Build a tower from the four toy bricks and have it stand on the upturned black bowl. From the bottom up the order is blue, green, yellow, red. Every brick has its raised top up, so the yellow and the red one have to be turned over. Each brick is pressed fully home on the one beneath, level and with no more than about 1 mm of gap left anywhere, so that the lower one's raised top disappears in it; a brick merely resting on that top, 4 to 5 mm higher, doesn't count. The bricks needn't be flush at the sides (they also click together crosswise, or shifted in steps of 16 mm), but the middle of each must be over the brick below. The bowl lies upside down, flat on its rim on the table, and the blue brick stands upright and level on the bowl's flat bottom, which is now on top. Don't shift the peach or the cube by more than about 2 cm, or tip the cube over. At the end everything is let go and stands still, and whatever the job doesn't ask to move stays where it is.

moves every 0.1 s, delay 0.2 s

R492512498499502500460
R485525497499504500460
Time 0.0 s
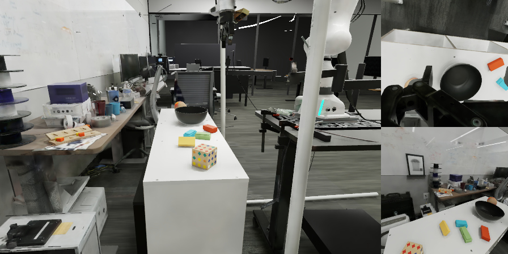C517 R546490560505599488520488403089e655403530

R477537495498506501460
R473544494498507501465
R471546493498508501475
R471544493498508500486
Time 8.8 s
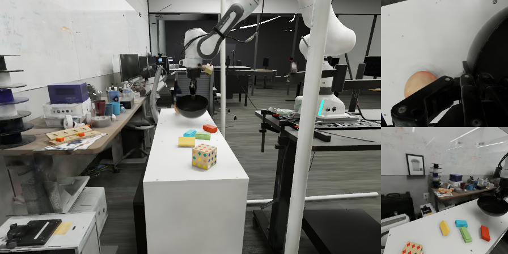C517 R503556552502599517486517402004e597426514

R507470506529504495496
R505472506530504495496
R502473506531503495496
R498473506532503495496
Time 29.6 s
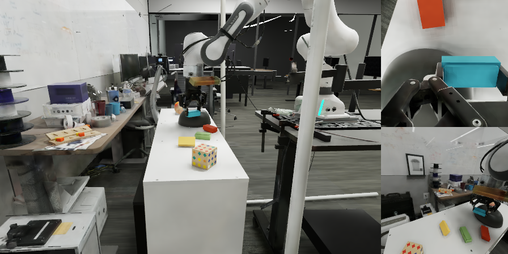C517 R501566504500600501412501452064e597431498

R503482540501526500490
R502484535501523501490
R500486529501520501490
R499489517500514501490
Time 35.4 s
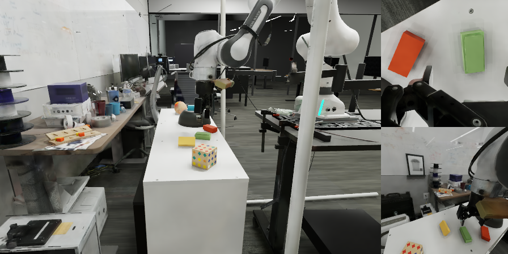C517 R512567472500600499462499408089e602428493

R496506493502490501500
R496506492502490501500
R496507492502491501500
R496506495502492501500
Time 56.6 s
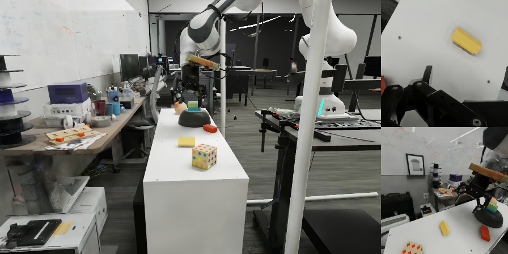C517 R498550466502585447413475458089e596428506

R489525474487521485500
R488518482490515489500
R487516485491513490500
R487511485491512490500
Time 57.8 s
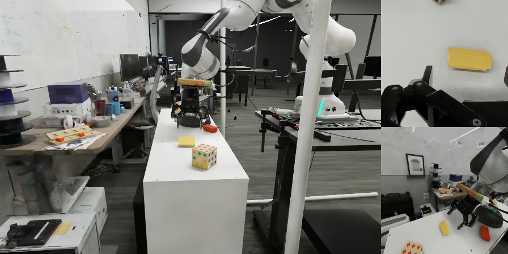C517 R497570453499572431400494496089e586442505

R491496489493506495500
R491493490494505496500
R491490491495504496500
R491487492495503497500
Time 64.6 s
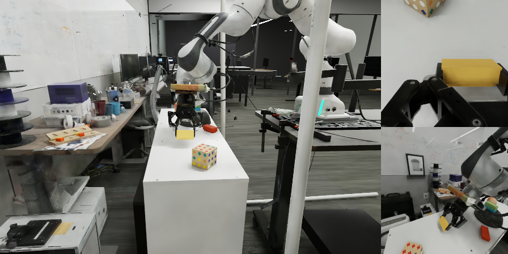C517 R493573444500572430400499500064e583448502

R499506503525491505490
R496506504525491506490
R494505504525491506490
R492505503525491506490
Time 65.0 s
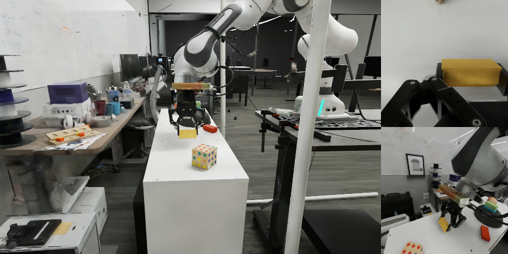C517 R496572444506588453401500487064e588445492

R491507502524491506490
R491513501523491505490
R493519501521491504490
R494523502515493502490
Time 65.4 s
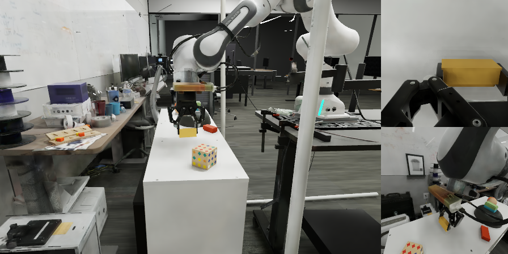C517 R495571445505597476402499478064e592446483

R494524502509495501490
R494522503504497501490
R494518503502498500490
R494515502
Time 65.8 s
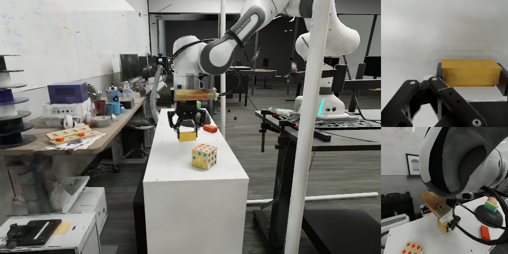C517 R495575445503600491404501473064e594450477

R494514499
R495515498
R495514498
R496512498
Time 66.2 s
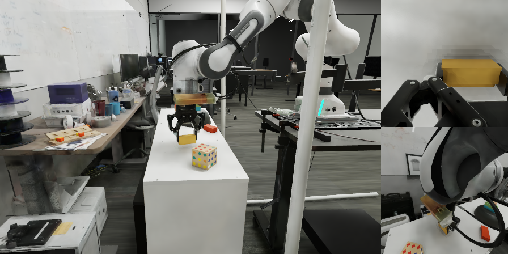C517 R495578446503600492404501473064e593452477

R495509498
R495508498
R495507498
R496507499
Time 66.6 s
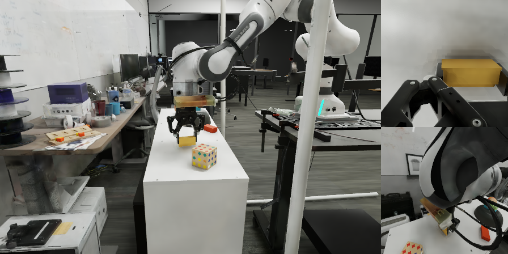C517 R495579446504600493404501473064e593454476

R497507499
R498505498
R498503497
R499501498
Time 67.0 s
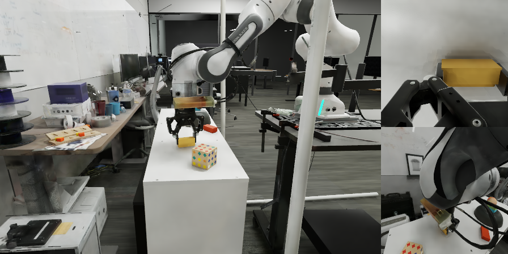C517 R494581446504600493404501473064e592454477

hold
hold
hold
R501500500496499499525
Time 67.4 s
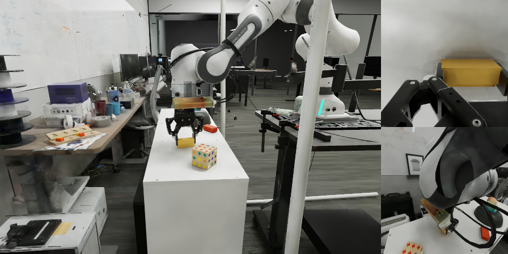C517 R493581445504600492404501472064e591455477

R501499500491500498525
R501497500484500496525
R502494499478501494517
R501489499475502493507
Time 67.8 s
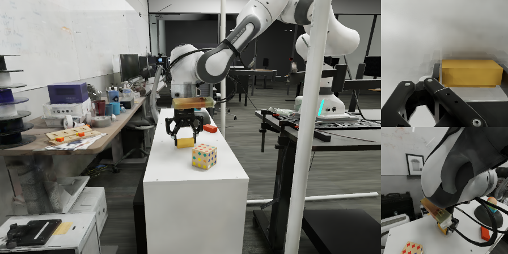C517 R493582445504599489404501471076e590455479

R502485498474502492500
R505483495473501492500
R507483493473500491500
R507485492473500491500
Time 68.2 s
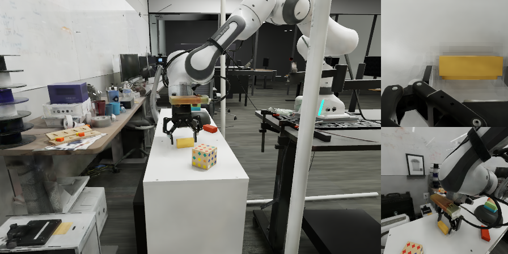C517 R492583446509594467404500472089e584456488

R506488492473500491500
R504492492473501491500
R503496492474501491500
R502499492474501491500
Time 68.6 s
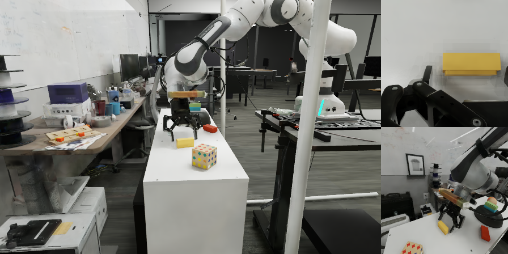C517 R493579446516582445404500471089e580457499

R501500492473500492500
R500500492476500493500
R499500493478501493500
R498499493485501495500
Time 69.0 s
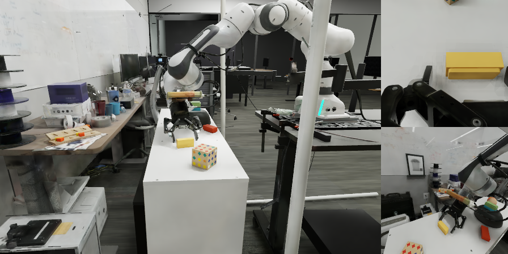C517 R494579446521567428404500472089e576463507

R499498492490500496500
R500496491494500498500
R501495490496500498500
R502495492497500498500
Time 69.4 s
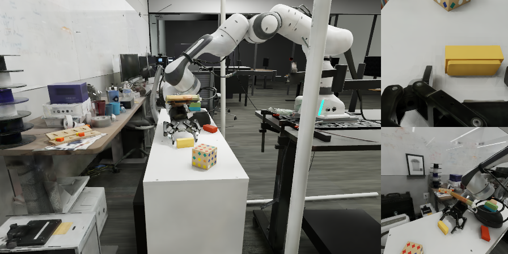C517 R494581446523553419404500472089e573471513

R502496494498500498500
R502498496
R502501498
R502502500
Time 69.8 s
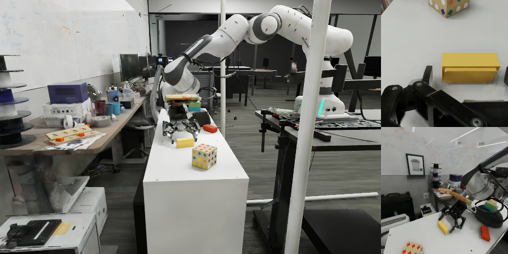C517 R493579444523550417404499472089e573472513

R501502500
hold
hold
hold
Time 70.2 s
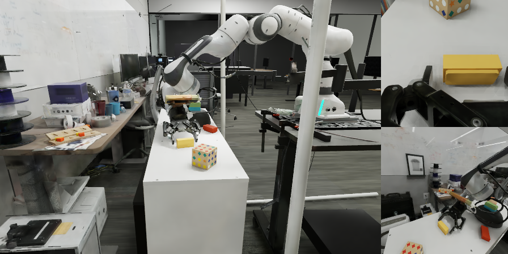C517 R494579443524550417404500472089e573472513

hold
hold
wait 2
R501499500500500499460
R501499500500500499460
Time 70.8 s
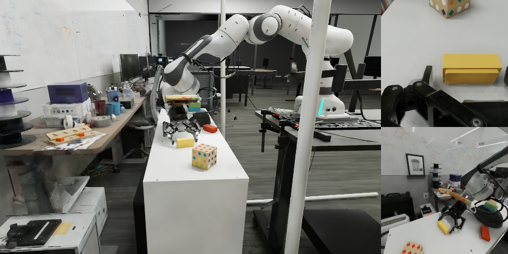C517 R494579444524551417404500472089e573472512

R500500501500500500460
R500500501500500500460
R500500501500500500460
R500500501500500500460
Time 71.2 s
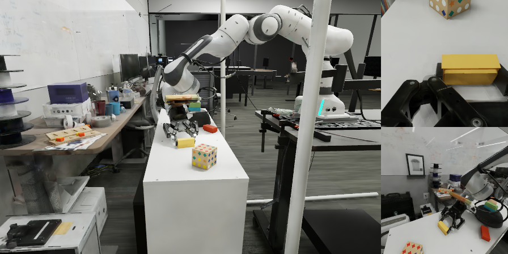C517 R494579443524550417404500472064e573472512

R500500501500500500460
R500500501500500500460
hold
hold
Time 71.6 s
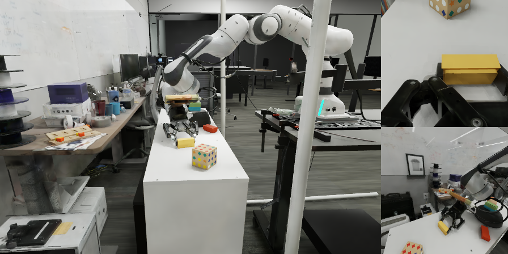C517 R494579444524550417404500472064e573471512

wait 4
R501484503502500500490
R501469506503500501490
R503465520511501502490
R508465534519502502490
R512475531518502502490
R515480534521502503490
R518485538524502504490
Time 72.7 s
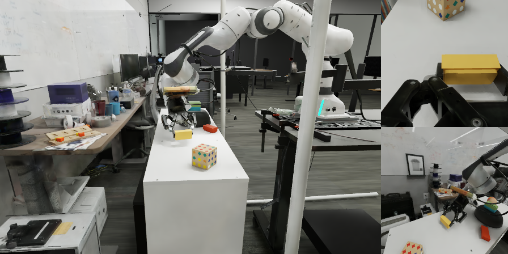C517 R492573448523555420404501473064e574466513

R517491531521502503490
R517488534522502504490
R517486538524503504490
R515489532520502504490
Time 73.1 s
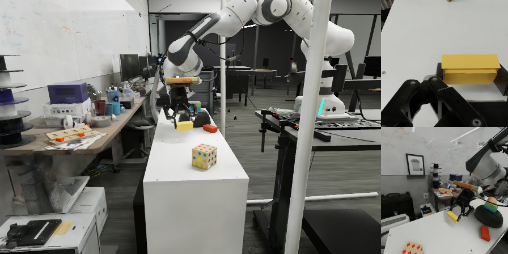C517 R492567459519571433403504476064e579452510

R516485534521502504490
R516484538523502504490
R514488531519502504490
R514485532520502504490
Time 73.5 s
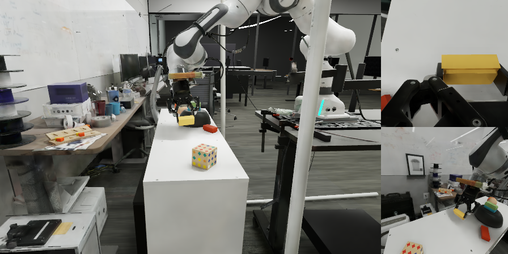C517 R494564470516584448402506480064e584443507

R514484536522502505490
R513487530518501504490
R513484532520501505490
R513483536522502505490
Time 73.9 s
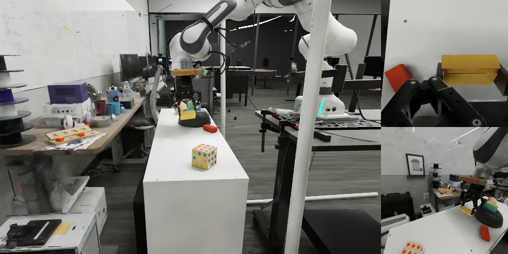C517 R496561481513593465402507484064e590437503

R511486529518501505490
R512484530519501505490
R512483534521501506490
R510486527517500505490
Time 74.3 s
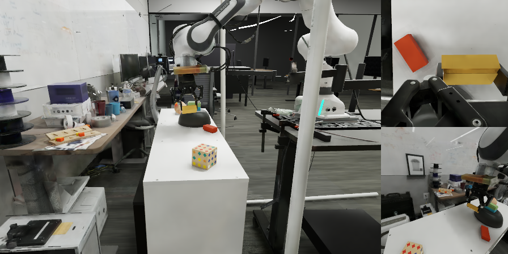C517 R497558490510598482401508487064e594432500

R511484528518500505490
R510483532520500505490
R509486526516500505490
R509485527517500505490
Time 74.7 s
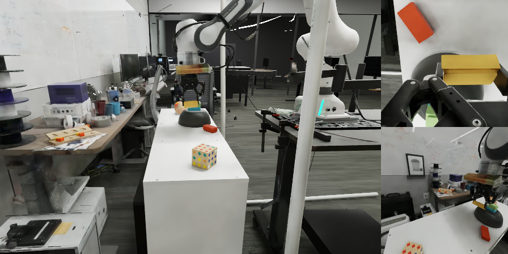C517 R498554502507600504401507492064e598429497

R509484531519500505490
R508486525516499505490
R508486525516499505490
R507487524516498505490
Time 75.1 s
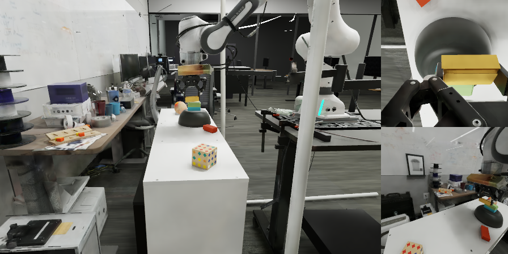C517 R500550513505597523400506496064e602428493

R506488523516498504490
R505495520514498504490
R503501517513498504490
R502506515511497503490
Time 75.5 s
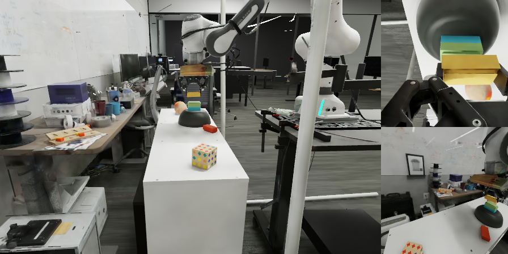C517 R502546521503593538400504499064e605427490

R500507510509497503490
R499509504506496502490
R498509500504496502490
R497510497502495502490
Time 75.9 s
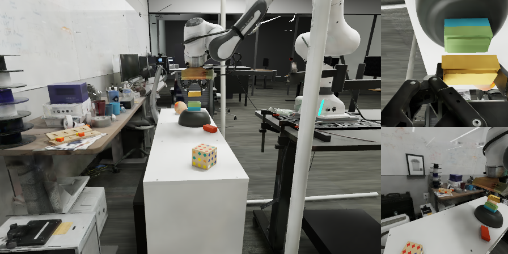C517 R503546528503588548400502501064e605428487

R497510496501495502490
R498511495501495501490
R498510495500496501490
R498508494500496501490
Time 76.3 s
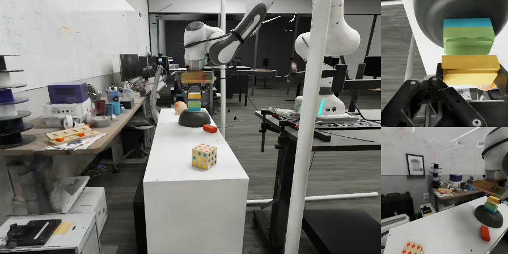C517 R503549529502586550400502501064e604430485

R497506493500496501490
R497504492499496501490
R497503492499496501490e501497504
R497503491499496501490
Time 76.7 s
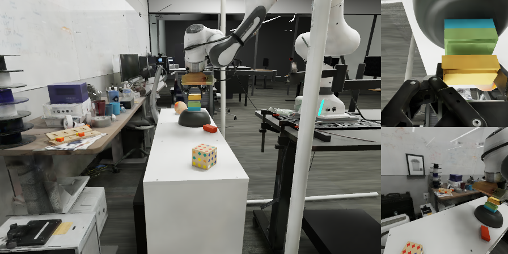C517 R503550530502586551400502501064e604431484

R497503491499495501490
R498503493499496501490
R500502496499497501490
hold
